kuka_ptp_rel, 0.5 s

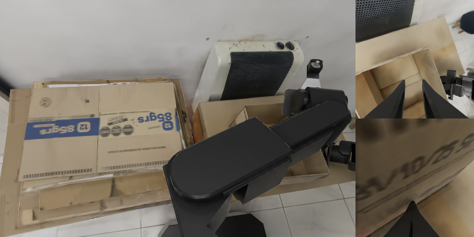R joints -18 37 29 -74 -28 43 23, 437 -206 87, 41 63 -66, 85 -53 2, 0. L joints 66 -7 -79 82 88 47 -47, 520 -96 269, 34 -43 -83, -36 -88 31, 25. Camera 315 322 733, 38 -15 -92, -12 -99 11

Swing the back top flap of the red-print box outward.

R: PTP_REL {A1 -0.46, A2 -0.01, A3 0.92, A4 4.85, A5 3.79, A6 1.53, A7 -6.02}
L: PTP_REL {A1 0.29, A2 -9.22, A3 -5.25, A4 5.87, A5 -6.24, A6 -19.59, A7 3.43}
L: GRIP(25.0)
